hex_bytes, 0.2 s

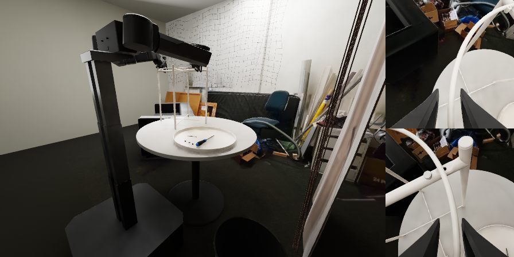R 55 -76 1337, 32 73 61, 79 15 -59, 29. L -263 -82 1565, 46 73 51, 83 -16 -53, 28. Camera 409, 0 31 95, 100 0 0

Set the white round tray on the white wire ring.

8457CE7A27FA7FD802B3385581479C8027F67FFB2C
